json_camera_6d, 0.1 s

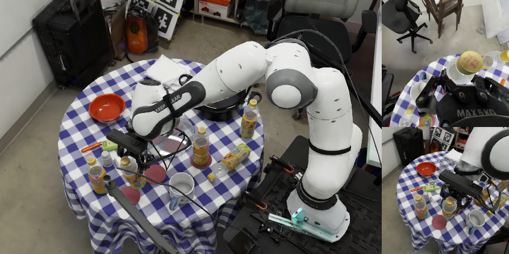R -210 155 1256, -26 86 44, -85 -41 32, 59. Camera 1276, 0 -61 -79
{"arm": {"position": [-0.210, 0.155, 1.256], "rotation": [-0.453, 0.291, -0.842, -0.854, -0.413, 0.317], "gripper": 0.059}}

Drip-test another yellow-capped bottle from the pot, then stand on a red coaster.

{"arm": {"position": [-0.249, 0.179, 1.267], "rotation": [-0.452, 0.073, -0.889, -0.803, -0.468, 0.369], "gripper": 0.019}}
